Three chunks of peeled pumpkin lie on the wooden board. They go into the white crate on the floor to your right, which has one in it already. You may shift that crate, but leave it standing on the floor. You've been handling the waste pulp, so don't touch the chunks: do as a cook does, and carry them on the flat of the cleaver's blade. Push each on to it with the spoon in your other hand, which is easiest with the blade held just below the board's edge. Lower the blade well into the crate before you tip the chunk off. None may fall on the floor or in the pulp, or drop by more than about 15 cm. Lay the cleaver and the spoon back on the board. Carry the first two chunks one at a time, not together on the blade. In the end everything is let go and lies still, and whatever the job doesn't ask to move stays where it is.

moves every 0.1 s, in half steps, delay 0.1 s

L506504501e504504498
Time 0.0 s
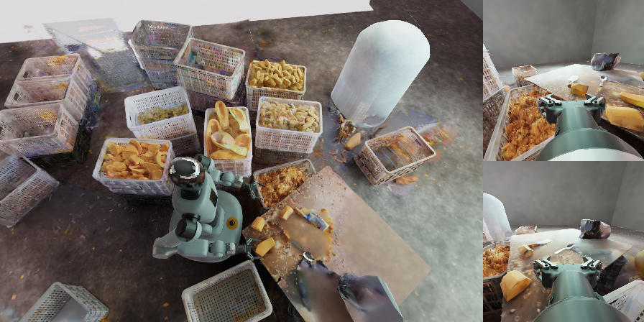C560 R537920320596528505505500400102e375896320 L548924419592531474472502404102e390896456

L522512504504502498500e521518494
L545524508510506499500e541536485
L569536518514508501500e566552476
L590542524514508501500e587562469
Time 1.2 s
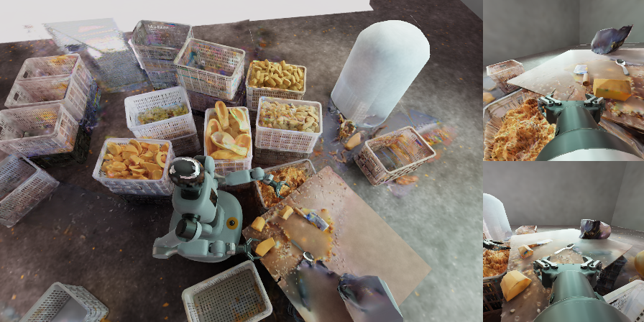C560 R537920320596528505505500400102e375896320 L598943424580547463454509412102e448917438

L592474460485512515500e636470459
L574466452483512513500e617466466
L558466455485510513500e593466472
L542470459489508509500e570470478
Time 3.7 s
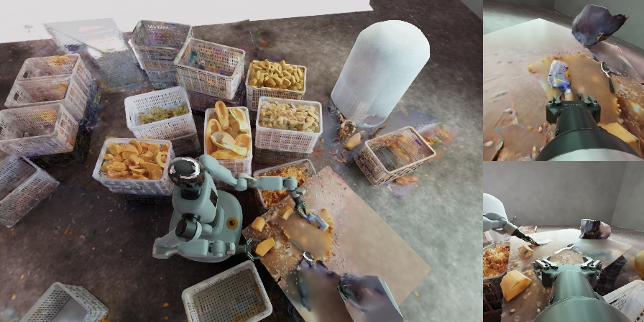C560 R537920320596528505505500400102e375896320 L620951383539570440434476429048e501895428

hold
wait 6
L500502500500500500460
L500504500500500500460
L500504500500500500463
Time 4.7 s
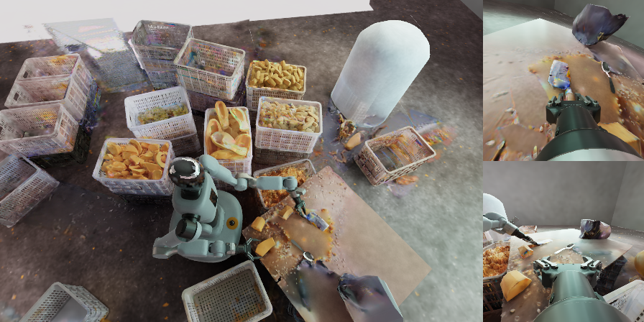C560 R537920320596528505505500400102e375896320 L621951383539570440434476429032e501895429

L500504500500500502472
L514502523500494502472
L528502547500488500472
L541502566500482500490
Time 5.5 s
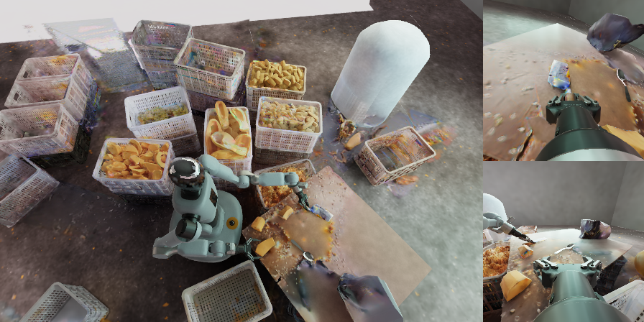C560 R537920320596528505505500400102e375896320 L631951398548570446446475420028e505892432

L537506559502480502490
L521506538500488502490
L505506516
L496508504
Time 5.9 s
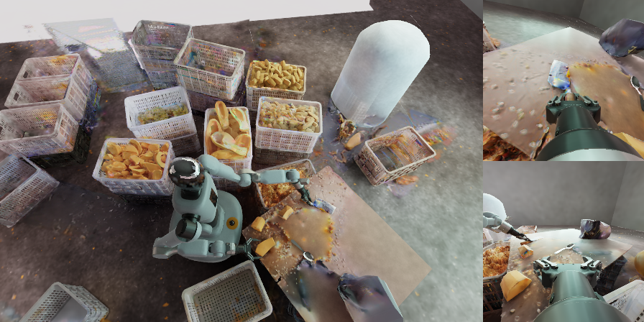C560 R537920320596528505505500400102e375896320 L637950406553570452454476414028e507889434

L496508502
L496508502
L496508502
L498506502
L498506502
L496506502502500502540
L498506502502500502540
L488502505503498490540
L477504514504498480527
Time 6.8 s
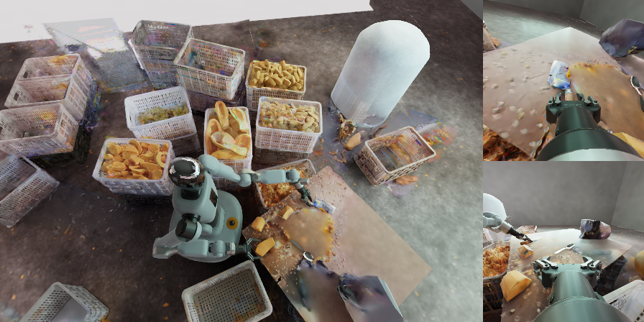C560 R537920320596528505505500400102e375896320 L637951407554569453455477414057e505891434

L467504513504498474513
L464502519506496472505
L463500515505498470500e410562514
L465496515505498470500e414552525
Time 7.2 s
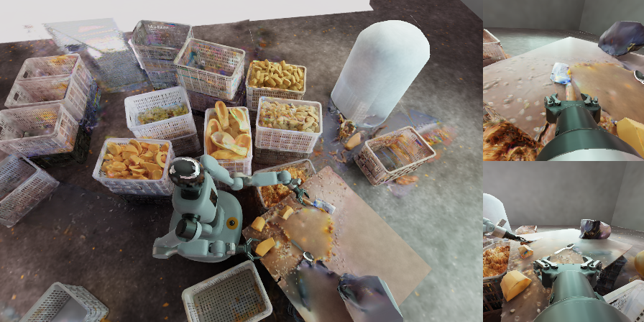C560 R537920320596528505505500400102e375896320 L631952411567560456453488412077e491903433

L468496517506498472500
L471492510504498474500
L484498503501500486500
L494506496e487504533
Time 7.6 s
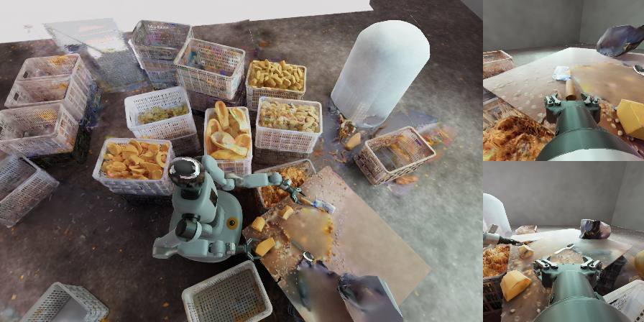C560 R537920320596528505505500400102e375896320 L625952414577549460454500411077e477911436

L504506494e499498540
L501518494
L499512490
L497510492
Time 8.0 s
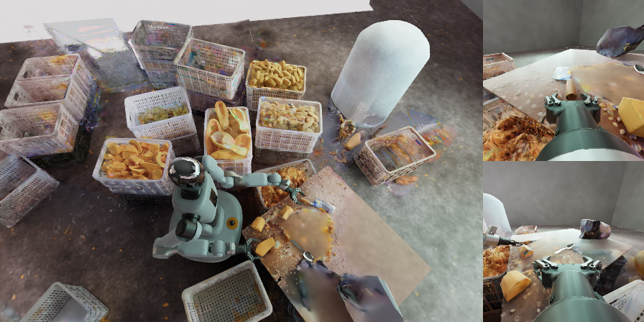C560 R537920320596528505505500400102e375896320 L626953414579547459454501411077e476911440

L497510494
L497510494
L495510494
L495510494
L495510494
L495510494
R500500500500500500468 L491500493500504502460
R500500500500500500468 L485490491500506502460
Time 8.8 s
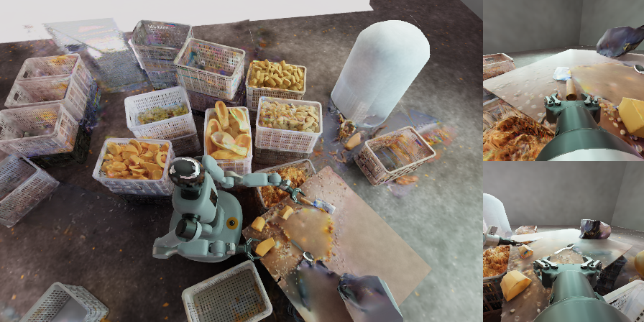C560 R537920320596528505505500400098e375896320 L626953415578547459454501411072e476911441

R500500500500500500476e499494470 L487492489500506502460
R500500500500500500493e501494470 L495494490500502500460e499498516
L501494494498502500463e501498514
L501496494500502500470
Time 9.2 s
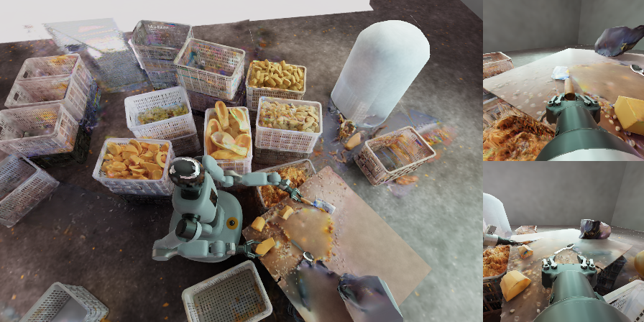C560 R537920320596528505505500400070e375895317 L624952414577548458452500412030e475911442

L501496494500502500470
L503494494500500500470
L501486486490496505490
L500478478481490510490
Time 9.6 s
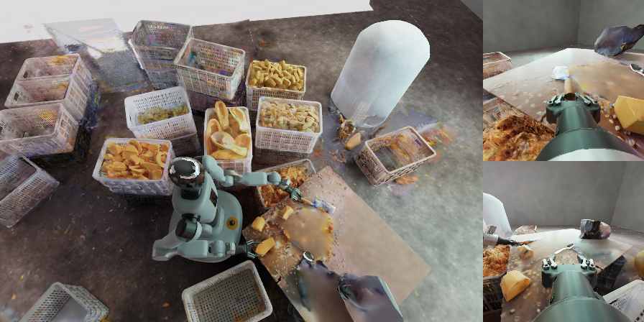C560 R537920320596528505505500400070e375895317 L624952414577548458452498412031e475911442

Re501492464 L500468472475486514490
Re502492458 L501462470473486516490e503500486
L505460470471484514490e505498492
L506460472473484512490
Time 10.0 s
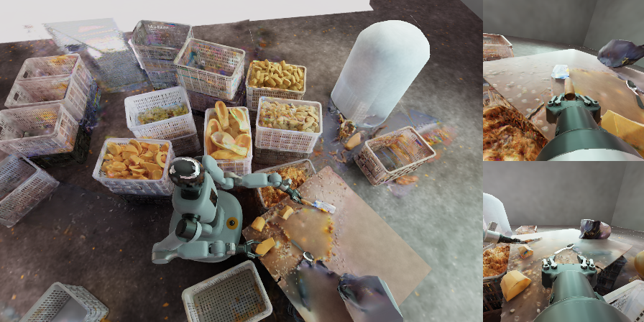C560 R537920320596528505505500400070e375894312 L623948408575550456463477410031e476911437

L507460470471484512490
Re503492470 L508460473469484511490
R518496500512500501500e521508470 L510460479469482511490e504498526
R536492505522500502500 L512460479469482509490e503498558
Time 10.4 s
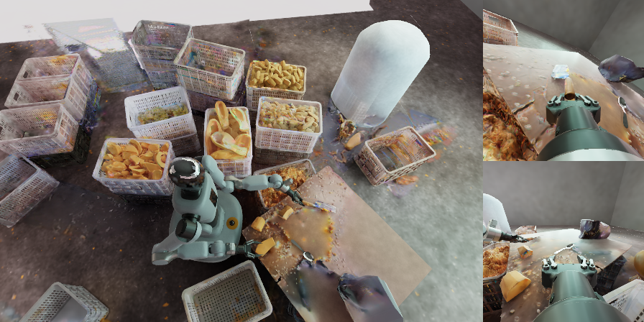C560 R538920320596529506505502400070e376895311 L624943403575548455477455414031e476911431

R560482499532502501500 L506470480473484510490e501498538
R572478500540502501500 L504474476473486510490
R579474495542502502500e583548491 L506474478471484510490
R581474495542502500500e584540481 L510470481469482507490
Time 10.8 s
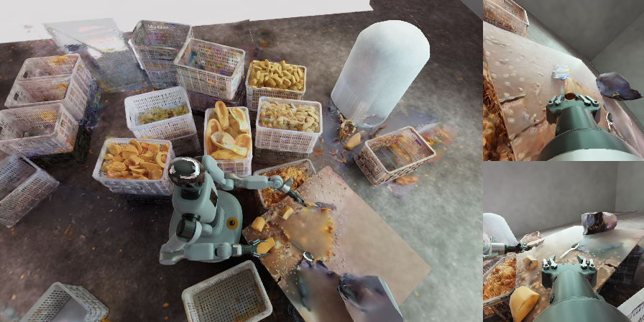C560 R548918322595529513505528404070e387902312 L625938399577545455492436423031e476911435

R581476495540502501500 L511470485469482505490
R579480497542502504500 L511470487467480505490e494502475
R579476497542502502500e585526489 L511470489467480505490e492502495
R579478495542504502500e582518477 L509476487470482503490
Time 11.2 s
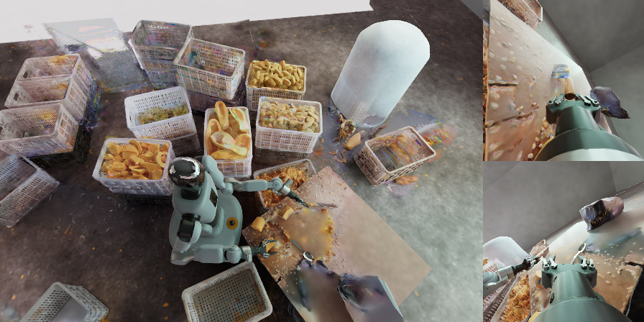C560 R563913323594525522504557418070e403910313 L627934396581539456506420440030e475911427

R579482497540502503500 L501472468468486503490
R578482501542500504500 L490468449466490501490e483506509
R579480497544502504500e583510493 L477460418472502500490e483508513
R579482495544502504500e578504481 L466454401476510496490
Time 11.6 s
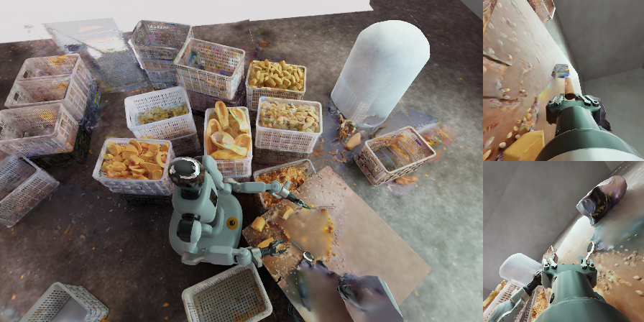C560 R578909324594519528502580440070e419914313 L626929388584531456514409462030e472912427

R577486497540502503500 L465444393476514494490
R576486499542502506500 L463444392474514494490e491504507
R578482503544500506500e577496493 L465444393474512494490e495502512
R579480497542502504500e574490478 L463448392476514494490
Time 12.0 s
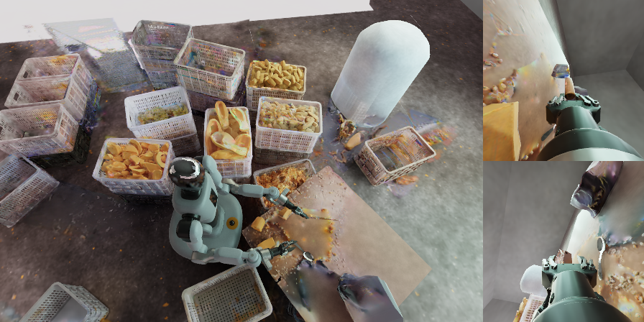C560 R593905325594511532500595469070e434915315 L619921368580521444510403478030e470913427

R564490498532500505500 L461448392476514494490
R554494501528500504500 L461446392474514494490e505498506
R530496499516500503500e525490470 L461450390474514494490e513496509
R510502497e502488448 L463452392476514494490
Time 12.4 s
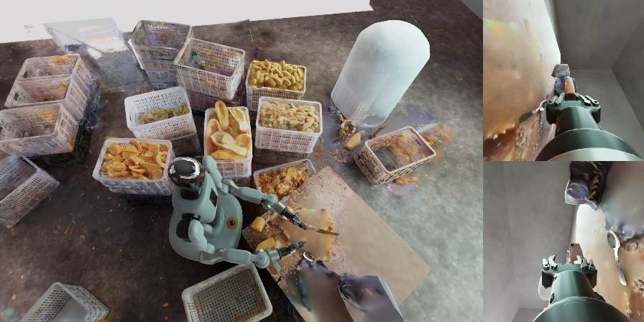C560 R605902325594505534498600491070e445913313 L611912347575508435506400494030e469913427

R500508498 L466456405480512496490
R500508502 L471458417482510496490e522492502
R500504498e497490468 L486470455490506497490e519494508
R500502496e497492468 L495484484
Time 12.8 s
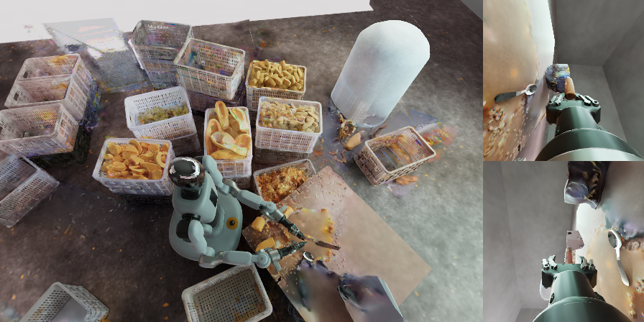C560 R605902325594505534498600492070e445912308 L605906329571498429505400507030e472913427

R500504500 L504490502
L502488502
L502488500
L502488500
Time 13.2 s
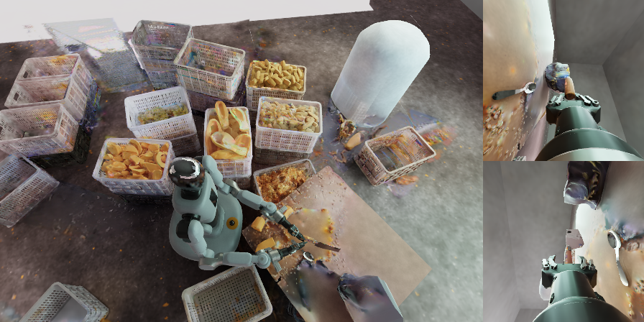C560 R605902325594505534497600492070e445911305 L604906329570498429505400507030e473912428

L502490500
L500494500
hold
hold
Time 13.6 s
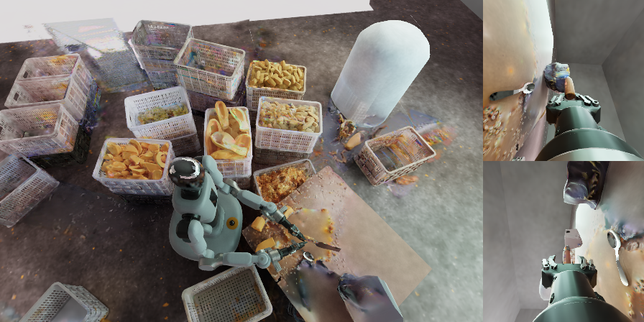C560 R605903325594506534497600492070e446911305 L605905329570497429504400508030e473912428

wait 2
R523502508
R549504516500502500500
R564504526
R568504528502502500500e563480493
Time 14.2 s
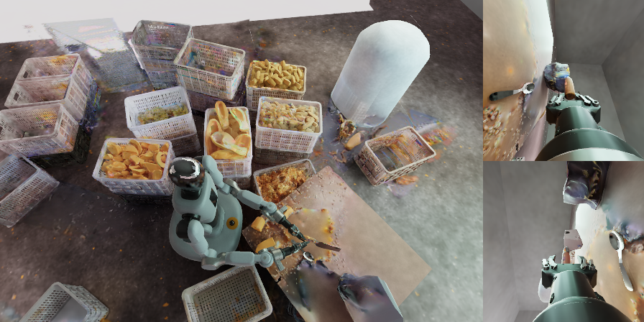C560 R611903326594506533497600492070e451910305 L605905329570497429504400508030e473912428

R564502524e561476485
R560504525
R549502518
R537502517
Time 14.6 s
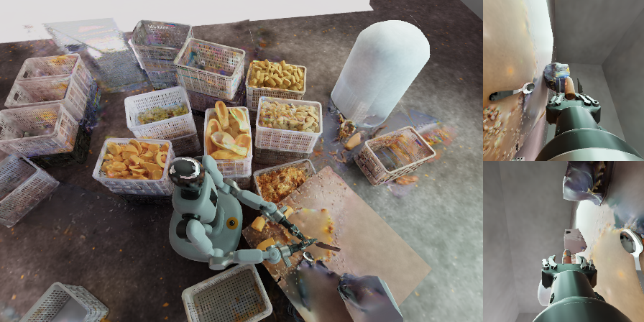C560 R623904330595506532497600492070e461906305 L605905329570497429504400508030e473912428

R519502510e519488492
R507500507e507492489
hold
hold
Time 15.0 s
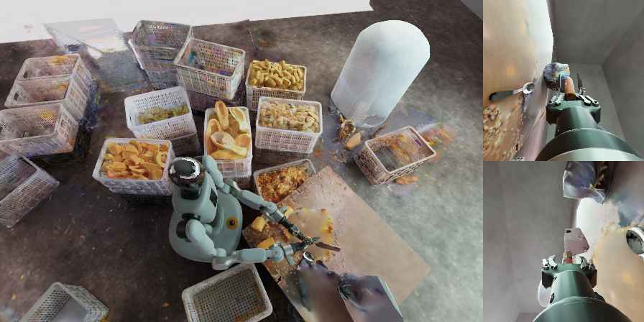C560 R627904332595506532497600492070e466905304 L605905329570497429504400508030e473912428

hold
hold
R508502505500498502460
R515504507500498502460
R511502507500498500460
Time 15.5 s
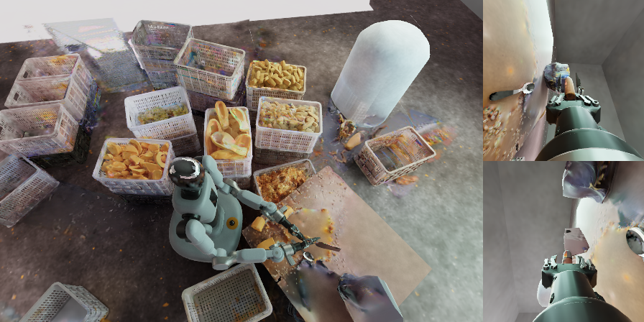C560 R628905332594507533496600492051e466904304 L605904329570497429504400508030e473912428

R504498504500500500460
R502500500500500500470
R500500500500500500472
R500500500500500500472
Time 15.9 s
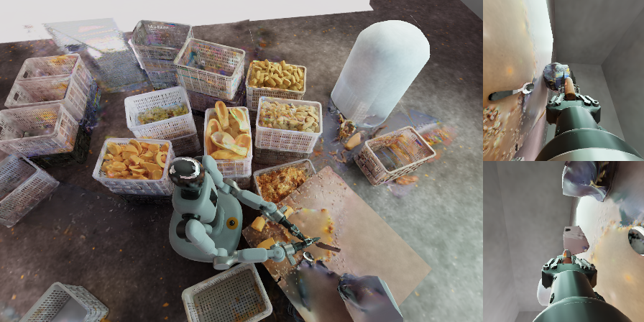C560 R629905333594506533496600492029e467904305 L605904329570497429504400508030e473912428

R500500500500502500472
hold
Re501496492
Re501496490
hold
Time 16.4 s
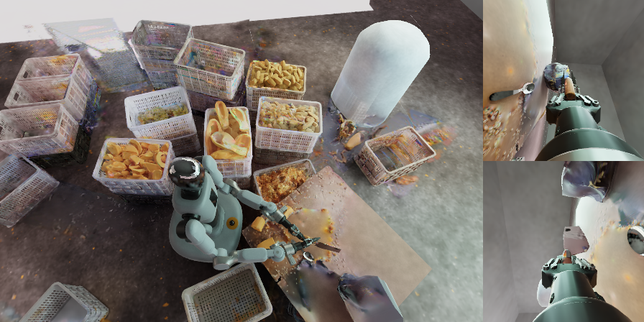C560 R629905333594507532496600493029e467904304 L605905329570497429504400508030e473912428

L500500500498500498514
L500498500498500498512
L500500500500500500510e512496521
Re501494488 Le512496521
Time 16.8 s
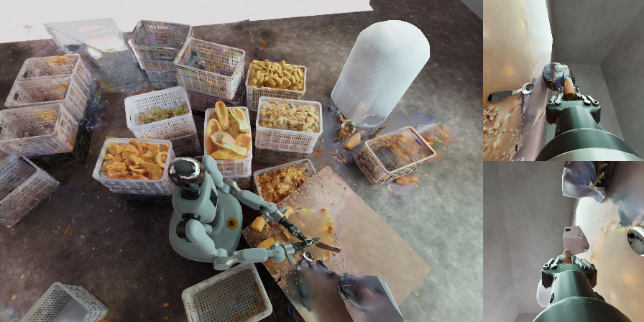C560 R629905332594507532496600492029e468903304 L605904329570496429503400509039e473912428

R509498487e512488481
R519496469
R528496452 Le521492534
R531492444 Le526488544
